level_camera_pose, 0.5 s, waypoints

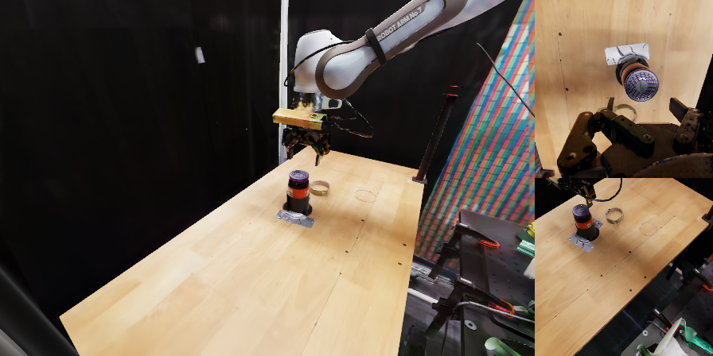R 114 300 627, 1 100 2, -84 -1 54, 88. Camera 477, 0 50 87, 100 1 0
R529575407501600502416499554088

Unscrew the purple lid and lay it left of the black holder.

R526580405500600500418500557088
